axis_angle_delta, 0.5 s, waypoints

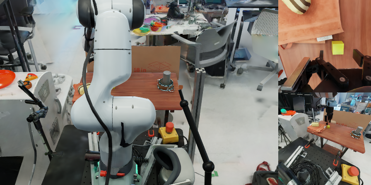R 603 124 65, -1 0 -100, 100 0 -1, 66. Camera -554 -116 845, 80 6 -60, 7 -100 0

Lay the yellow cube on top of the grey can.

position: 0.3 -0.1 -4.6; rotation: 0.09 -0.99 0.05 0.5; gripper: 6.7
